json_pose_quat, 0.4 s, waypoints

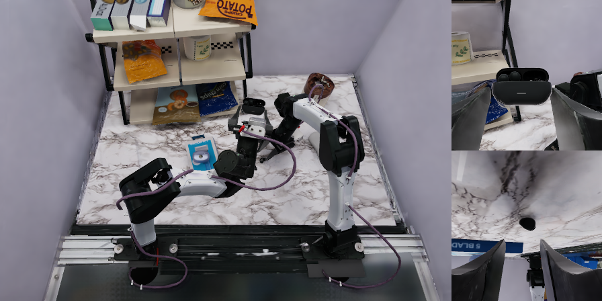R 339 -111 37, -21 30 -93, -82 -57 0, 42. L 328 -36 310, 91 -17 38, -18 -98 -1, 69. Camera -184 54 959, 50 -1 -86, -1 -100 1
{"right": {"position": [0.339, -0.111, 0.037], "rotation": [0.087, -0.872, 0.454, 0.164], "gripper": 0.042}, "left": {"position": [0.328, -0.036, 0.310], "rotation": [0.071, 0.555, -0.053, 0.827], "gripper": 0.069}}

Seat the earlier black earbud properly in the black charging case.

{"right": {"position": [0.338, -0.112, 0.038], "rotation": [0.084, -0.871, 0.454, 0.166]}, "left": {"position": [0.328, -0.036, 0.312], "rotation": [0.070, 0.551, -0.052, 0.830], "gripper": 0.028}}
